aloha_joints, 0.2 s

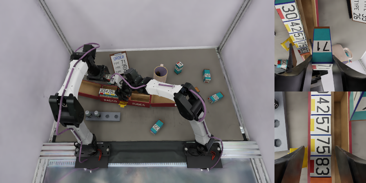R joints 50 122 92 -12 -23 -21, 315 153 93, 12 78 -61, 99 -16 -1, 62. L joints -4 100 96 -71 7 -85, 372 221 192, 24 -14 -96, 95 -16 26, 36. Camera -157 10 965, 49 4 -87, 0 -100 -5
[-0.072, 1.754, 1.683, -1.237, 0.123, -1.487, 0.39, 0.872, 2.123, 1.600, -0.213, -0.410, -0.365, 0.67]

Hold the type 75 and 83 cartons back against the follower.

[-0.072, 1.754, 1.683, -1.237, 0.123, -1.487, 0.26, 0.878, 2.145, 1.594, -0.150, -0.402, -0.352, 0.67]
